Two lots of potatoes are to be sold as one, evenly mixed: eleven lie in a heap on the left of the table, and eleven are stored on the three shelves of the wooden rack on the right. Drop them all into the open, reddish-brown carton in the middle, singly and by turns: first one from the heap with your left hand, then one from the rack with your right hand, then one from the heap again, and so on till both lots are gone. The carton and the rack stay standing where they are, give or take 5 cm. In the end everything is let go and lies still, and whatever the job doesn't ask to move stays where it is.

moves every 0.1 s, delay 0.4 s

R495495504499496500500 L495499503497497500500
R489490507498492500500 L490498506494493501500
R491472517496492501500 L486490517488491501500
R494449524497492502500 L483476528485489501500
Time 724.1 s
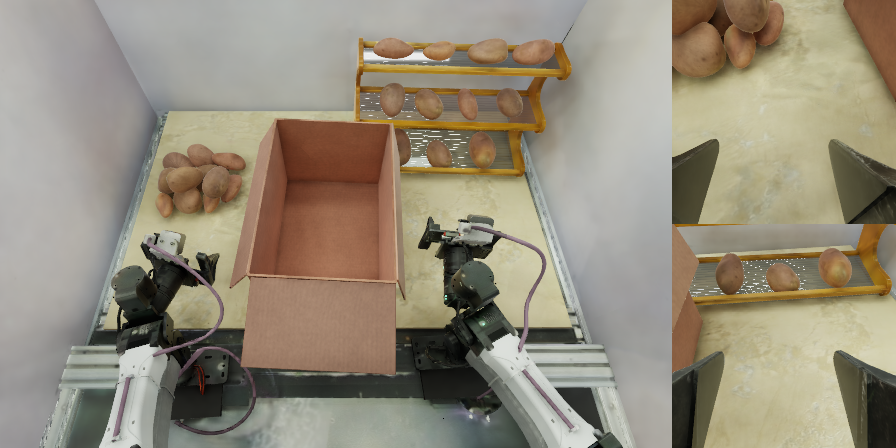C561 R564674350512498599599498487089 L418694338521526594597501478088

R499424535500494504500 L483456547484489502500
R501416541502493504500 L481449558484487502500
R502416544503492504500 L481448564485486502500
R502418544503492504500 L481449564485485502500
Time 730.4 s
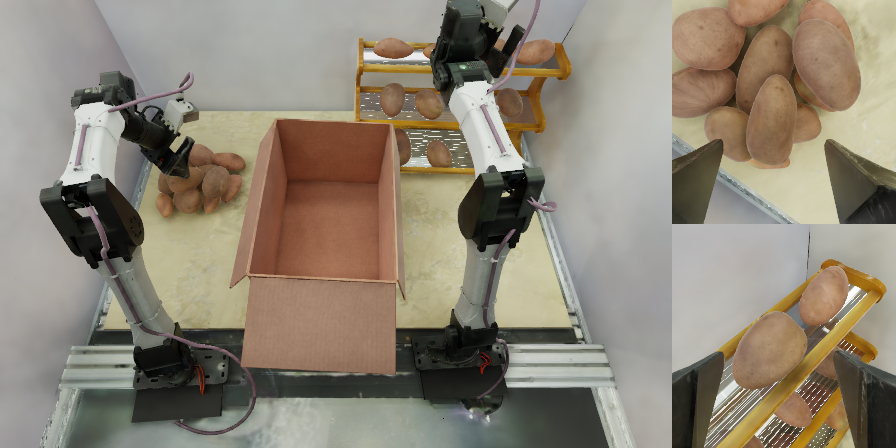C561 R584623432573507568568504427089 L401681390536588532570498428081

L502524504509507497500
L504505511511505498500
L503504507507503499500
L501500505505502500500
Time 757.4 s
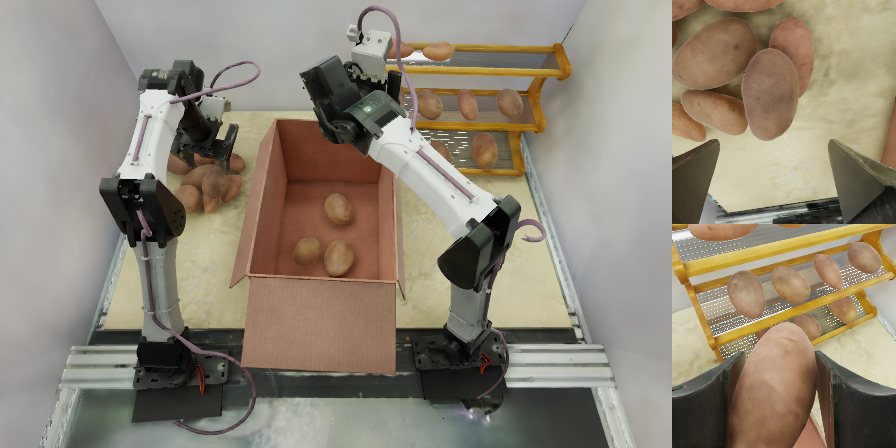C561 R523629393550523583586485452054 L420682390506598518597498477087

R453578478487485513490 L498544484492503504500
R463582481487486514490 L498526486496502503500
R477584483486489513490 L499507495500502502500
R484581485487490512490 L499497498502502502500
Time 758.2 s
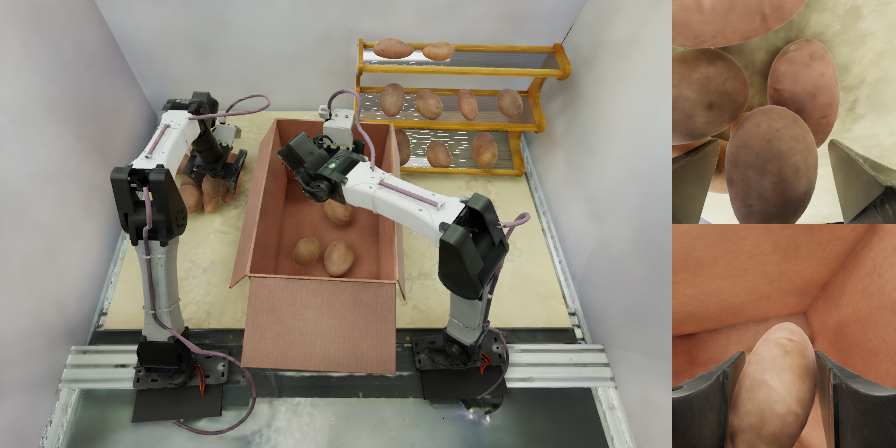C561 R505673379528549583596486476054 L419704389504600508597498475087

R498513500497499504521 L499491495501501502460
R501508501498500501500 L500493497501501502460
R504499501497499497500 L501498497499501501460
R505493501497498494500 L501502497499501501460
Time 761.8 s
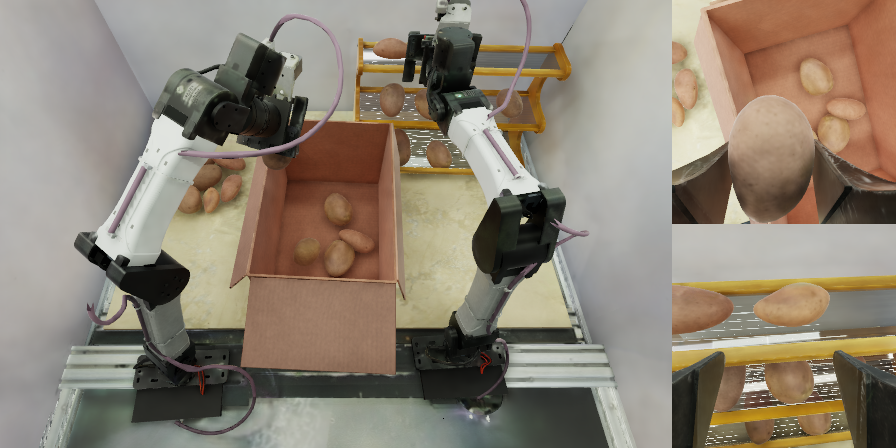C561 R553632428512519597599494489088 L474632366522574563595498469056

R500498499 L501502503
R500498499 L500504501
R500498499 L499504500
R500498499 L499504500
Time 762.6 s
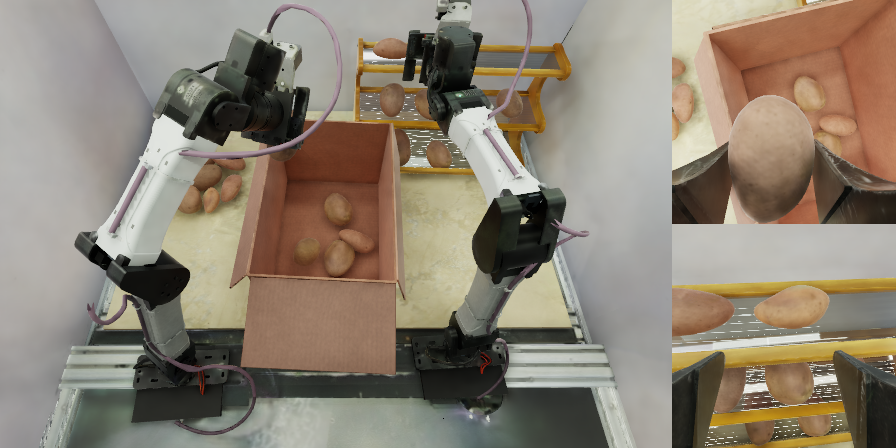C561 R553632428512518598599494489088 L475630369524570567595495471056

L498501498
L499501498
L499501498
L499501498
L499501498
L499501498
L499501498
L499501498
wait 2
L500498499
L500497499
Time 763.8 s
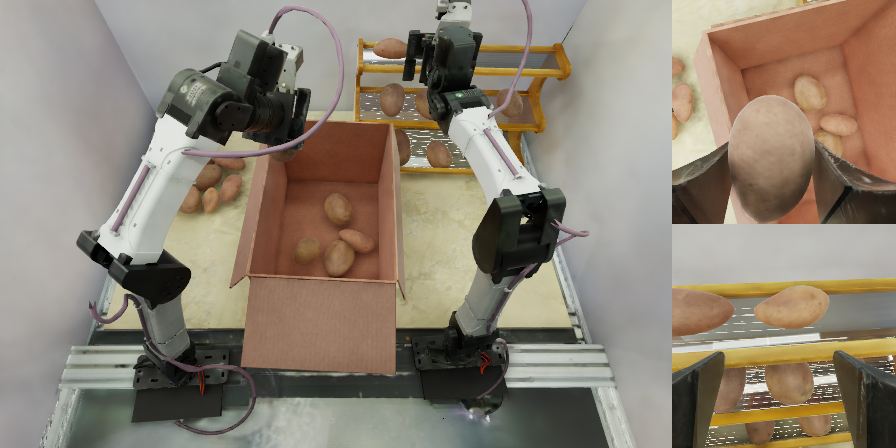C561 R553632428512518598599494489088 L476631369524571566595495471056

L500497499
L500497500
L500497500
L500497501
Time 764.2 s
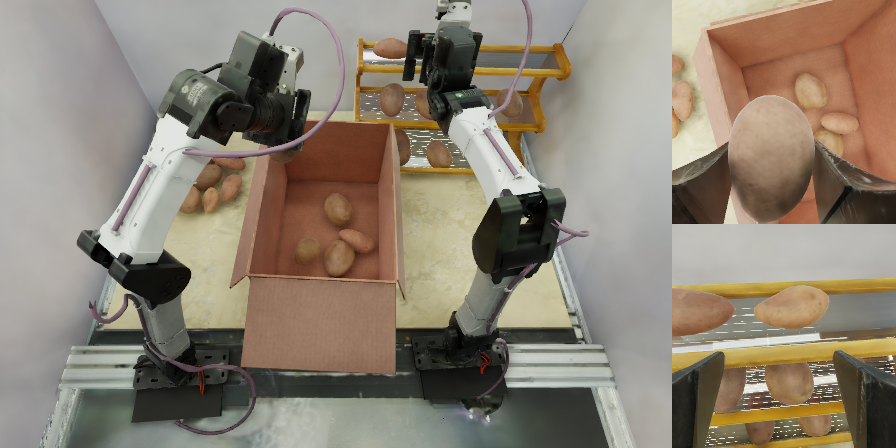C561 R553632428512518598599494489088 L475631368523571566596496471056

R490498501501490500500 L505498505503497499490
R481496504501479501500 L509499509505494497490
R484494505503470501500 L521515507504492498490
R491492505504464502500 L531530505503491499490
R499489505505460502500 L542548496502492500490
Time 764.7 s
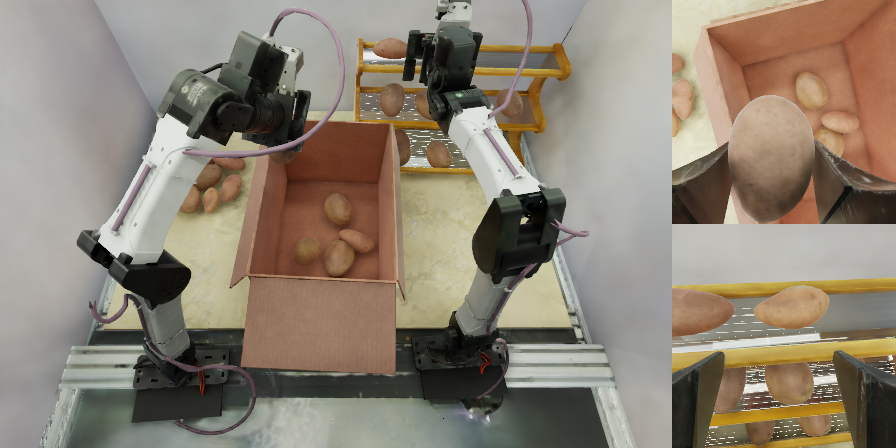C561 R553632428512518598599494489088 L475632368523572566596496471056

R501488505506456503500 L546554492503493500490
R499490506507453504500 L542558492504492498490
R496501509506450505500 L538557494506492497490
R498520517504450505500 L530559495506492497490
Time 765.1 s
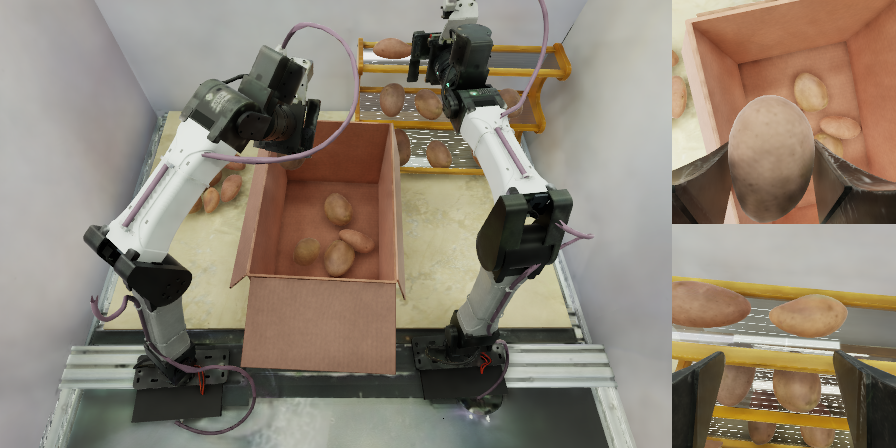C561 R553631430489518598599497511088 L480640369519574565597498474056

R502531522502452505500 L524560493505492498490
R496539528502460504500 L518553493504493499490
R489543531501468503500 L514549493504494500490
R475542525499477503500 L510538497503495500522
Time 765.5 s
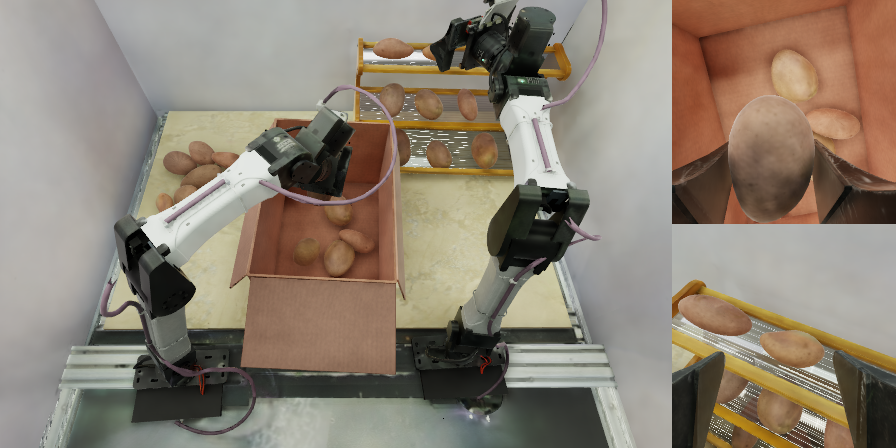C561 R560621433449506586586497551088 L493668362513579560597502476056

R465538521497484502500 L505533498503496502522
R464533514495489502500 L501523500502496503521
R466527512496492502500 L495520498501496505500
R475531510494495502500 L486514496499494508500
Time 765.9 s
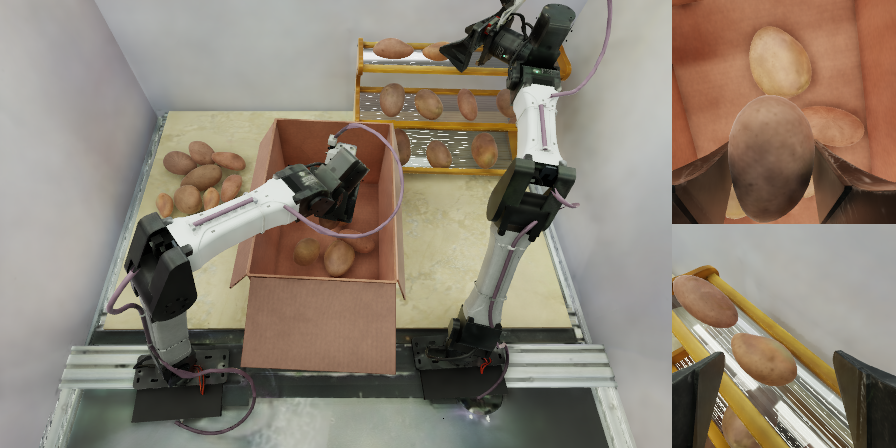C561 R564628444426500567567494574088 L497683358512579561598502478056

R487533509492497502500 L479509495499493511500
R494531508493498502500 L472489500501489512500
R495530508493498502500 L468469506503486512500
R495530508493499502500 L469442515508483510500
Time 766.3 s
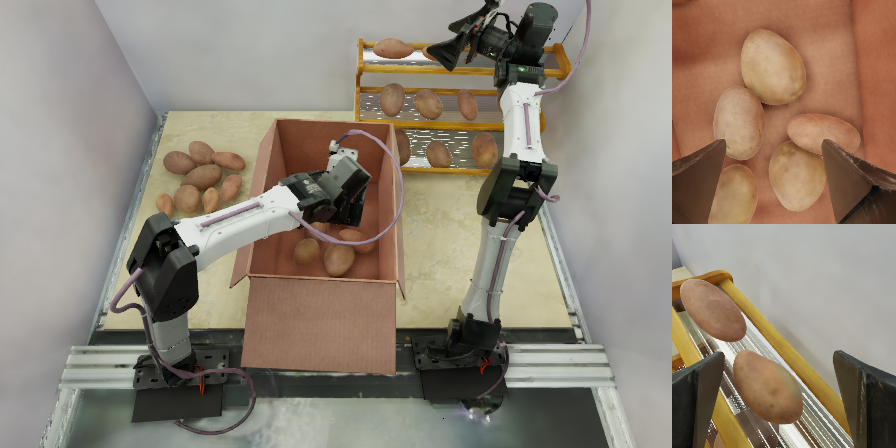C561 R555629445420498560560492579088 L499684359512576563598501481077

R495530508493499502500 L468428521510481509500
R495527507493499502500 L464429525511479507500
R495522505494499502500 L460436528510478507500
R495513502496499501460 L448452532507476505508
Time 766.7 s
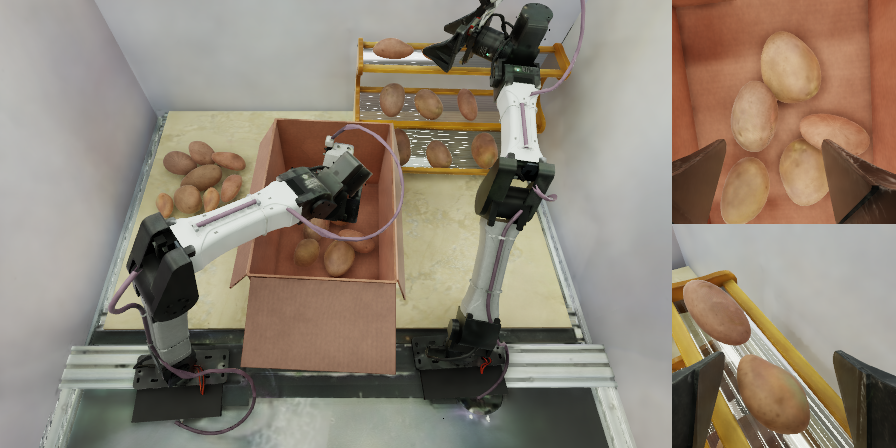C561 R555630446420498560560492580088 L495677360505575566599505487077

R496505500498499501460 L441461535506474502508
R498504500499500500460 L426480536502472500509
R504503501499502499460 L417494537499470499500
R504505501498502500460 L412512536496469499500
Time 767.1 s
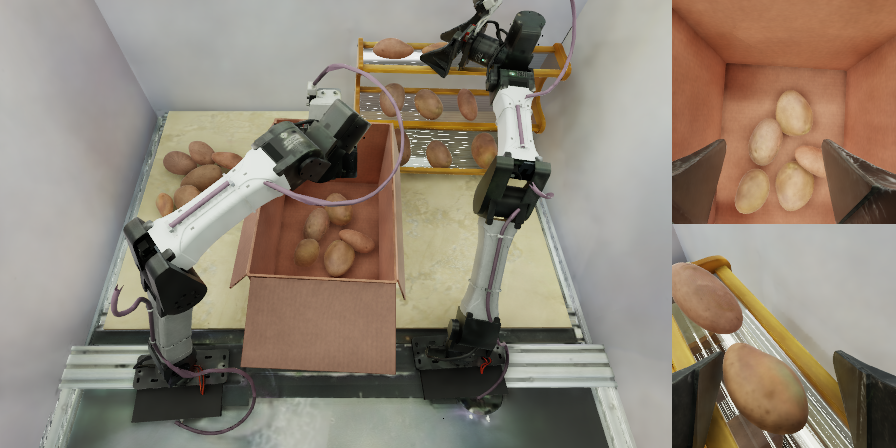C561 R554636448420500560560497580078 L490644371497562579600497506079

R504507500496502500460 L412520535495469498500
R505500499496503499490 L417536535493470499500
R507493498496505499490 L422548535491471499500
R505477483494510496490 L433566535488473501500
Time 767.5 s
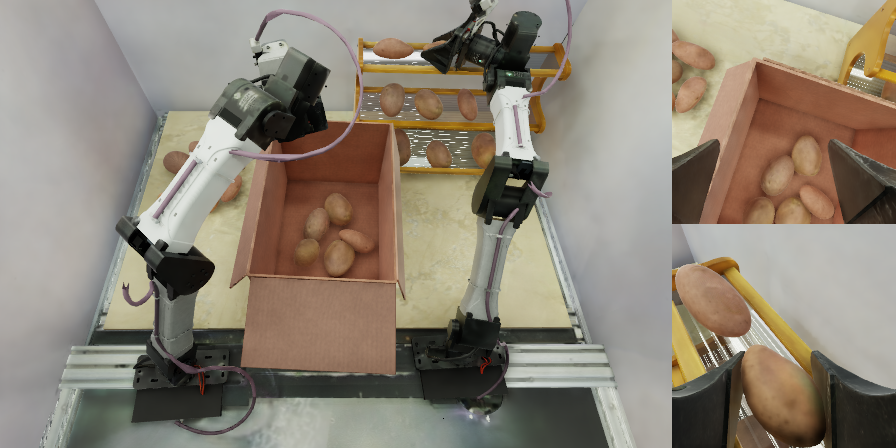C561 R552636447418500558558497582051 L467634384480558579594488533087

R502461469492514493490 L441580536486475503500
R487455446487517489490 L449588534486477504500
R473449427485517486490 L451589532487478505500
R455455416486516482490 L452586528490479507500
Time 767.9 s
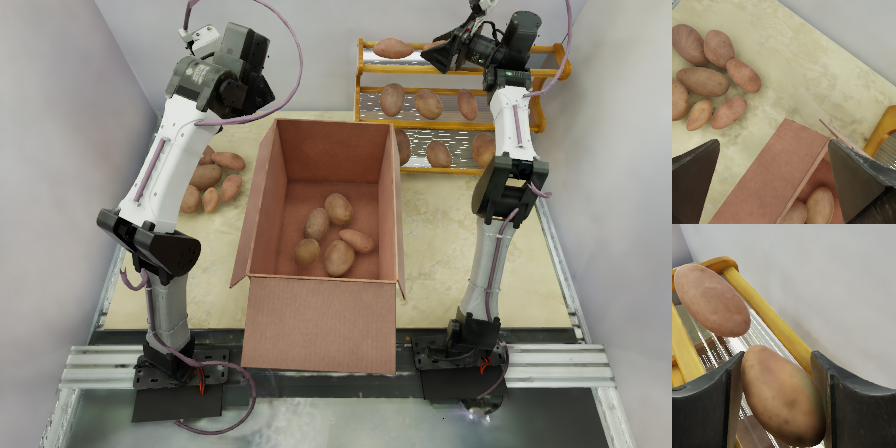C561 R552636447420501559559498580051 L440639395460561568578484560087

R444464413487515480490 L450585525491480509500
R443481416487513481490 L455576519492483510500
R448497422487513482490 L462570514493485511500
R458508437488511485490 L473555506493489510500
